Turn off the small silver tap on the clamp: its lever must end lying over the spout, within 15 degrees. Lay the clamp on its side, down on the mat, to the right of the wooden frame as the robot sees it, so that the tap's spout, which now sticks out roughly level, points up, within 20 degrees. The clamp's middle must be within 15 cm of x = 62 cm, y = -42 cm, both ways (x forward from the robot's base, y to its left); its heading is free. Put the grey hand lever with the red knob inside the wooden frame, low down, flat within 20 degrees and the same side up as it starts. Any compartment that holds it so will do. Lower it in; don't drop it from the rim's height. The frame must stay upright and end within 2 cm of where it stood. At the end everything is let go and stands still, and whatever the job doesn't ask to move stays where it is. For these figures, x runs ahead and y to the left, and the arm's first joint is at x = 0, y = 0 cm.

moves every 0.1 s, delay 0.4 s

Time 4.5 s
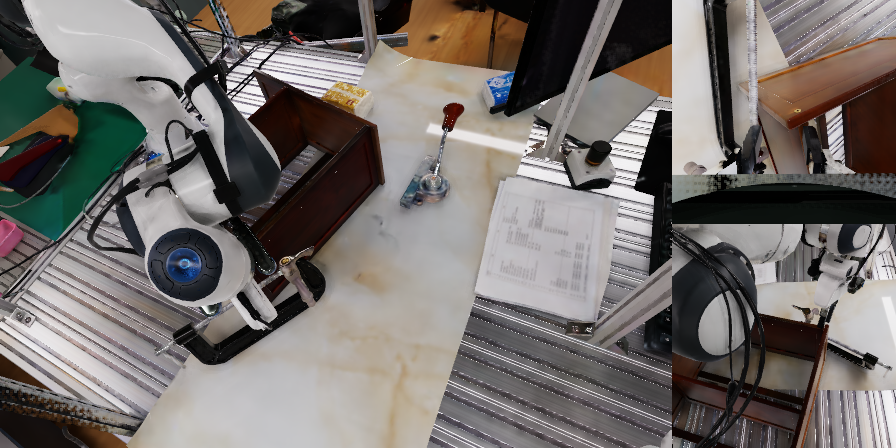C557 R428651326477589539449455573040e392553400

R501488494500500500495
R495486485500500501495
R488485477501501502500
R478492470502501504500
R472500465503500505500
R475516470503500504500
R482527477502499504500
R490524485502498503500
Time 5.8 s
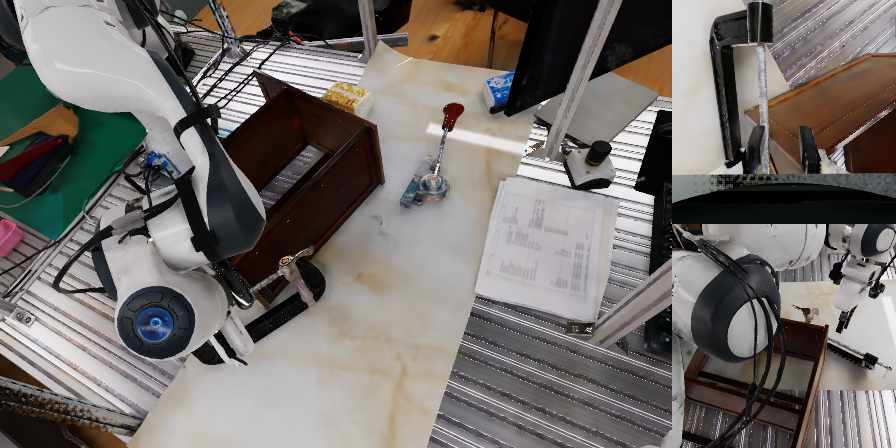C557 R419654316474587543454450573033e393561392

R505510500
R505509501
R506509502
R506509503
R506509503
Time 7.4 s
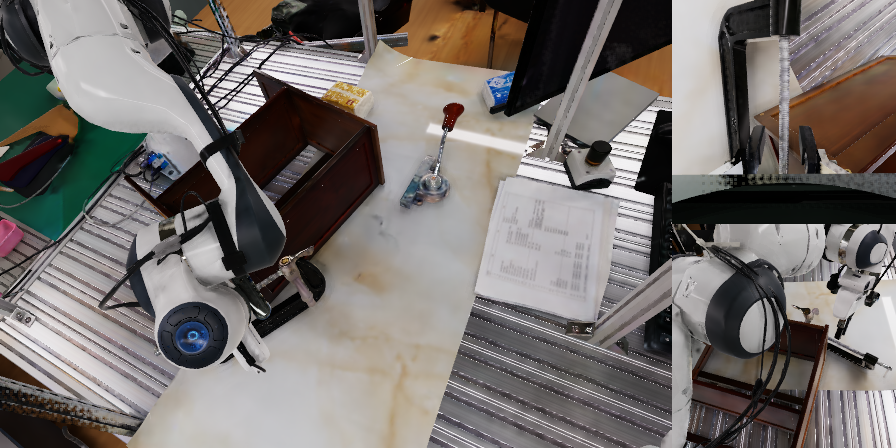C557 R421663315472586542453450573033e396565390

R500498501
R500498501
R500498501
R500498501
R500498501
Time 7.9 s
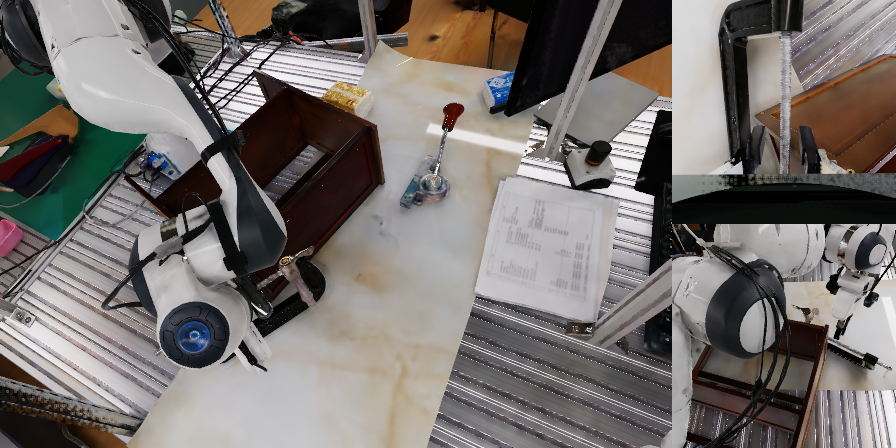C557 R421664316473587542453450573033e396565390

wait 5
R498507503
R496514506
R494518509
R493519510
R494516510
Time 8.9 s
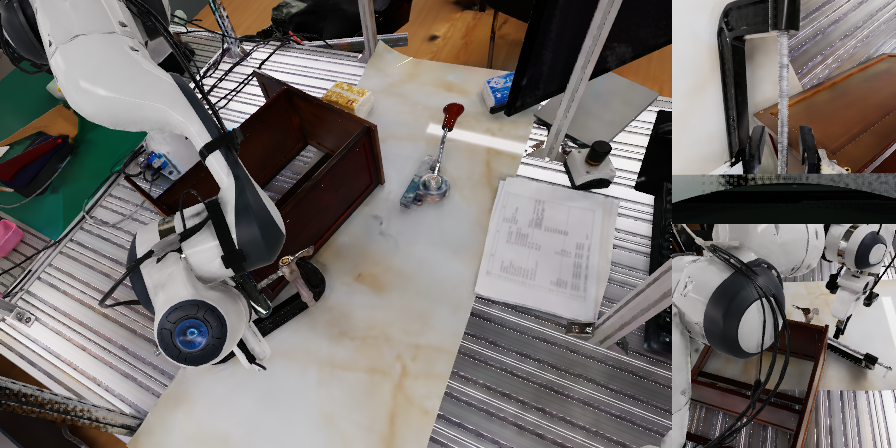C557 R421664316473587542453450573033e395564390

R495513509
R496509507
R497506505
R498503503
hold
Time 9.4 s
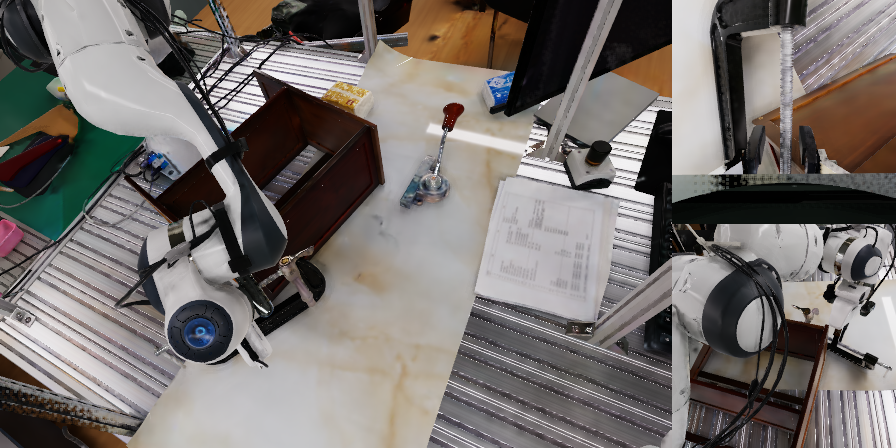C557 R419671319473587542453450573033e396564391

hold
hold
hold
hold
R500499500500500500466
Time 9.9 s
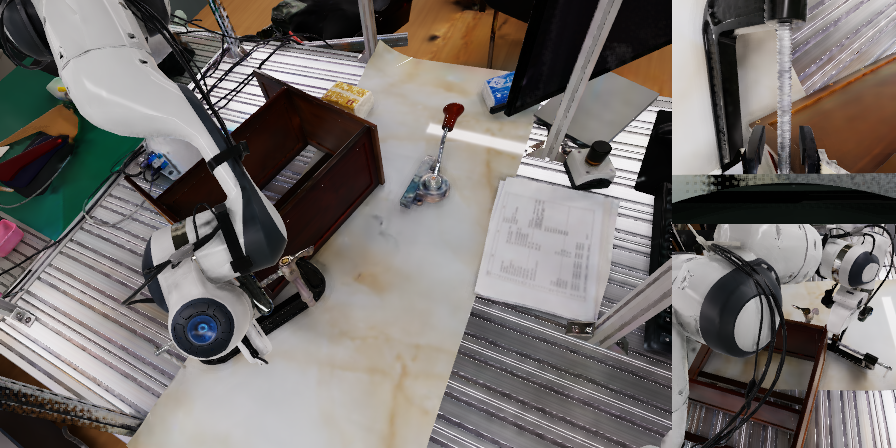C557 R418673320473587542453450573033e396564391

R500500500500500500466
R500500500500500500482
R500500500500499500489
R500500500500499500489
R500500500500499500489
hold
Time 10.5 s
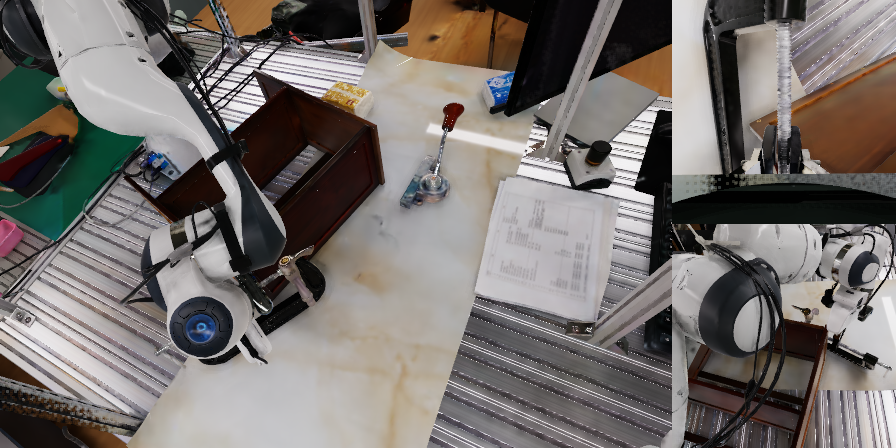C557 R418673320473587542453450573011e396563391

hold
R501492495
R502485490
R505474483
R508464475
R516458468500493500490
R522453463501489500490
R528455460500481500490
R531459460500476501490
R527466464500472502490
R522470468500471502490
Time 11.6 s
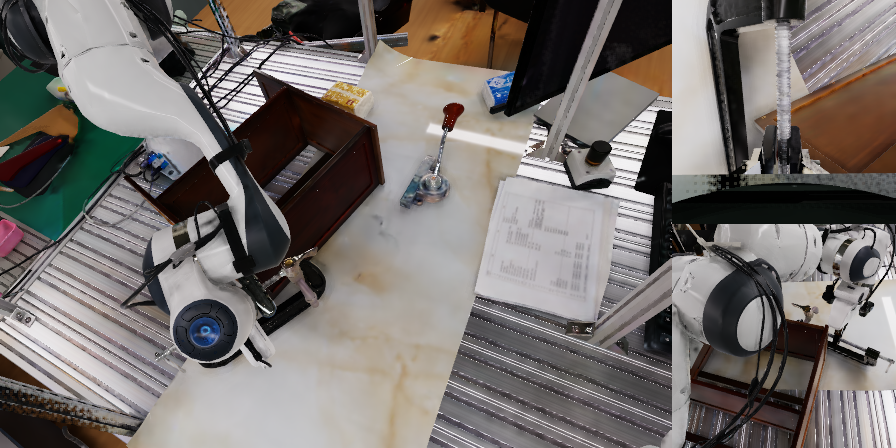C557 R421670317473587541451451572011e397566390

R516473471500471503490
R512472473500471503490
R510470475500471503490
R510468475499471502490
R511468474498470502490
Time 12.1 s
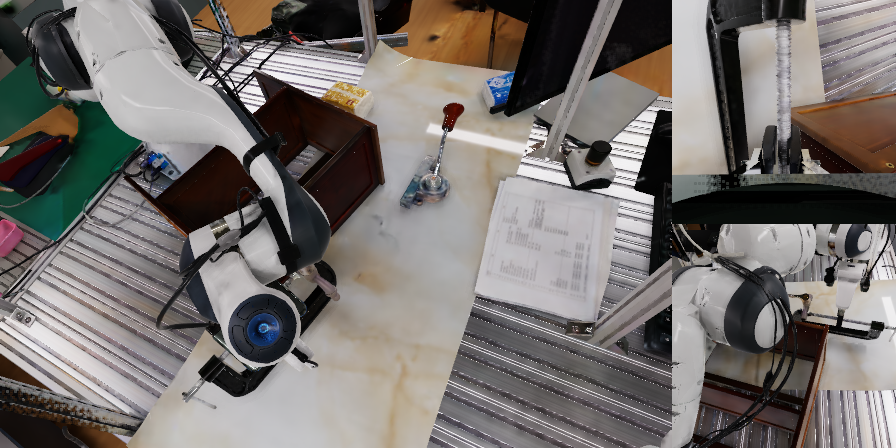C557 R433667308464588532431452554011e402575387

R511468473498470502490
R511468473498470502490
R511469472498471502490
R511469471498471502490
R511470471498471503490
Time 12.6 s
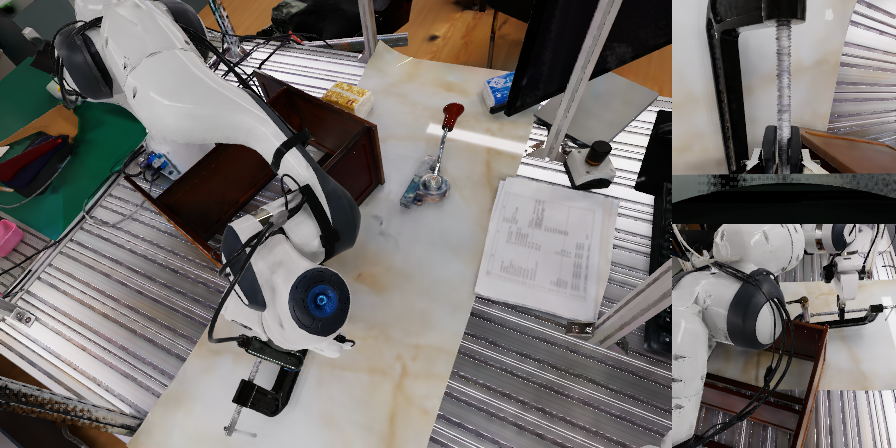C557 R438667303454587517417451526011e406579388

R511470471498470503490
R511470471498470503490
R511470473498471503490
R508470475498473503490
R504469479498479503490
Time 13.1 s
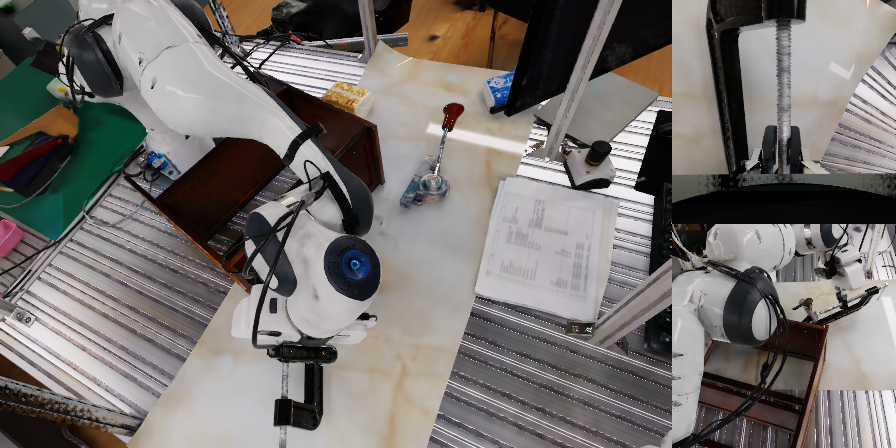C557 R445667296453588499412453495011e408580390

R501468482498481503490
R500467484497483503490
R500466485497483503490
R499465486497485503490
R499464487498485503490
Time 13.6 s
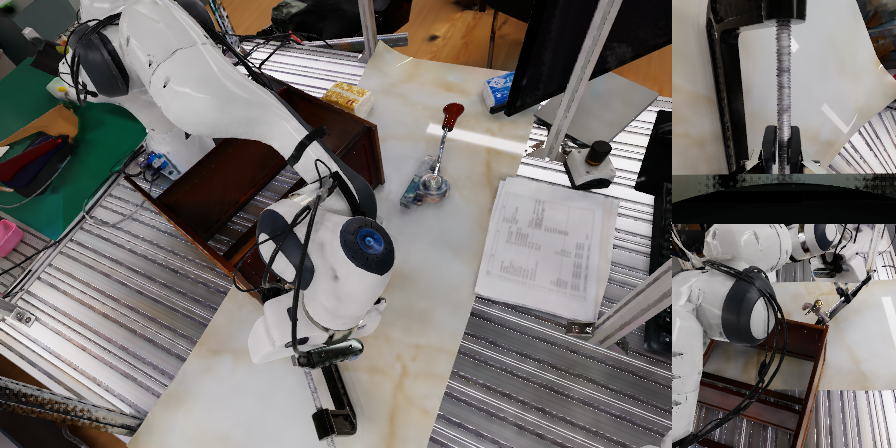C557 R451669290456588484418453467011e409580390

R499464487497485503490
R498464487497486503490
R496463489497490503490
R494462490497494503490
R493461491497496503490
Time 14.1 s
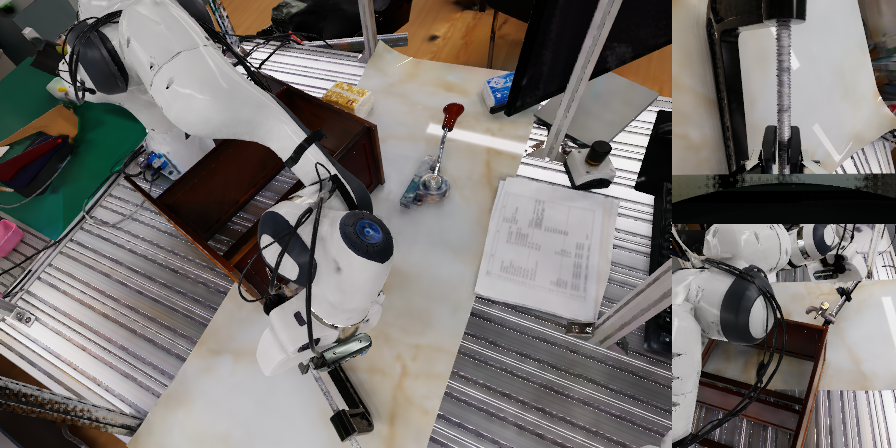C557 R454671287460588476425453453011e409579391

R493461490497497502490
R494461490497497502490
R494461490497497502490
R494465491498498502490
R493475495
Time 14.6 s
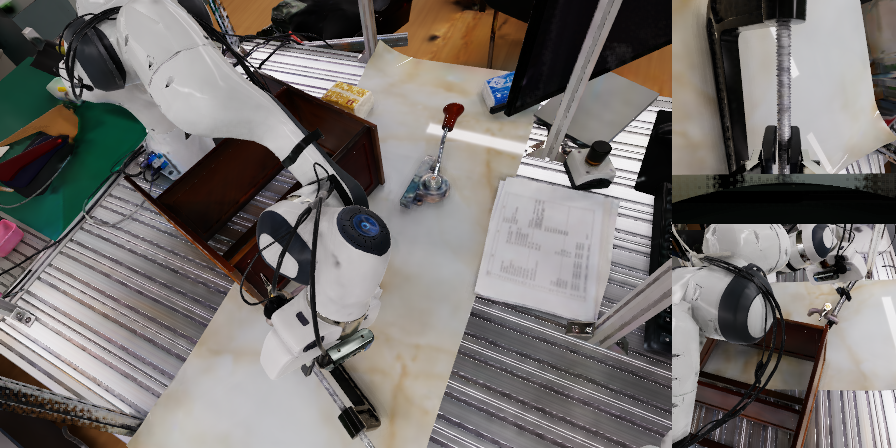C557 R455671286461588473429453447011e408577392

R494488498
R497500499
R500508500
R502510500
R504507498
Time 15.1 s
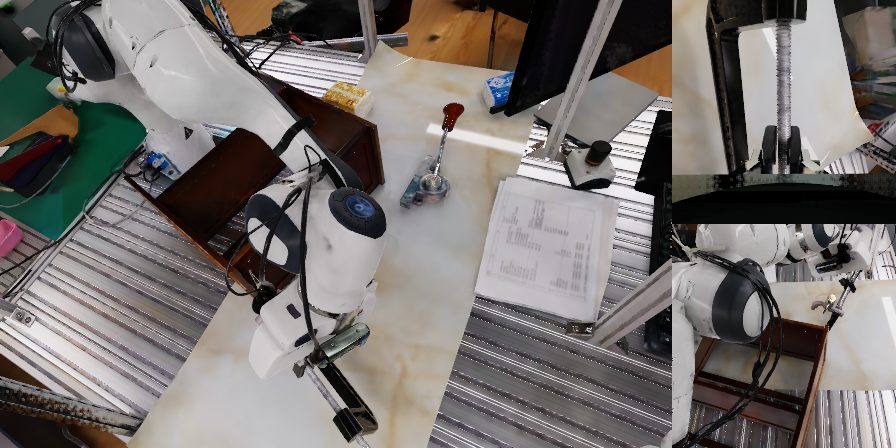C557 R454661284461587470431451446011e407573393

R504504496
R504500495
R504498494
R504497494
R503498495
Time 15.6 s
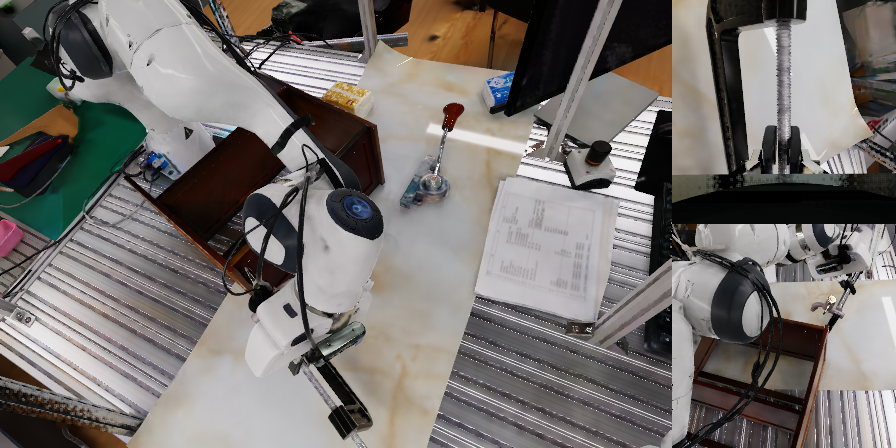C557 R452662285460587471432451446011e406573393

R502500496
R501501498
R500502500
hold
hold
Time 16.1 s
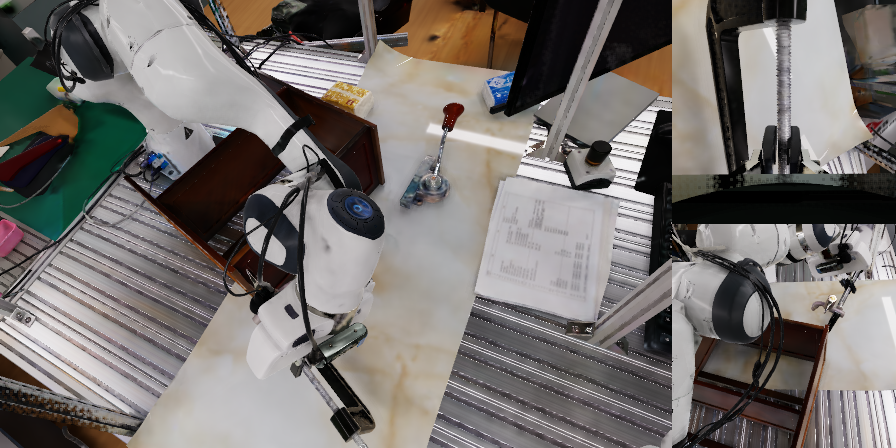C557 R453661284461587470432451446011e406573393

hold
hold
hold
R499506501
R498514500
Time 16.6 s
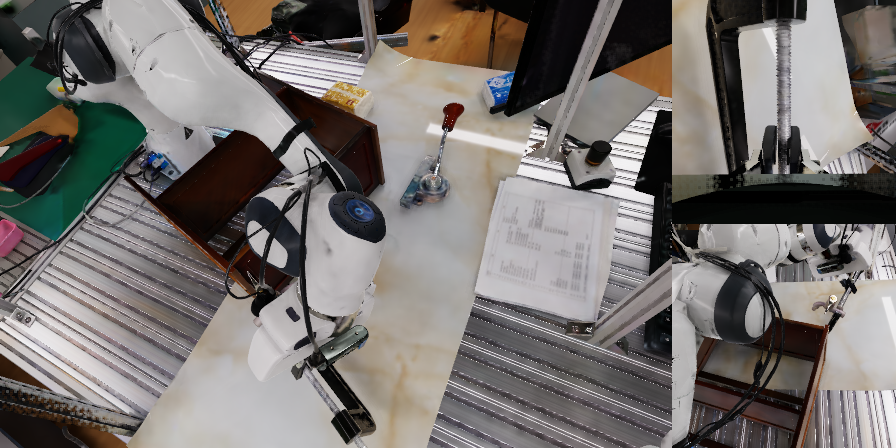C557 R453662284461587470432451446011e407574392

R496524499
R495533498
R488534492502500496490
R482532487504500493490
R473528482508500488490
R468524481512500485490
R467529482515500482490
R468536484516499481490
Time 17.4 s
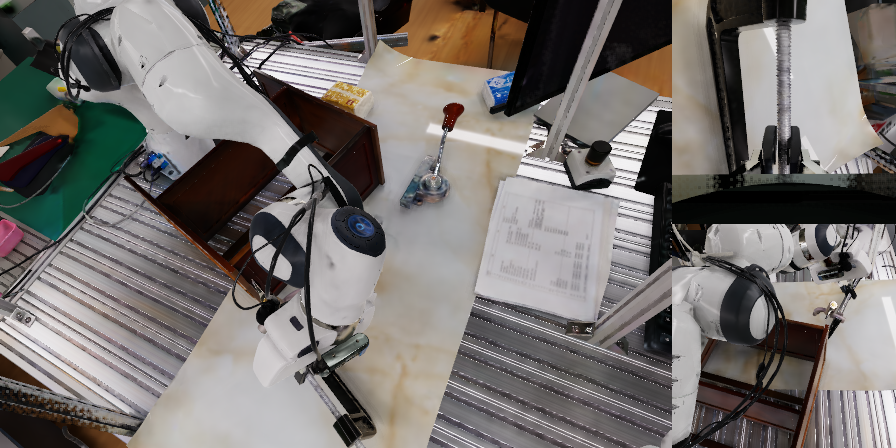C557 R452670282461587470431451446011e407577390

R473544488516499481490
R479549492515499483490
R488548496512499486490
R494550499511499488490
R497551501510499489490
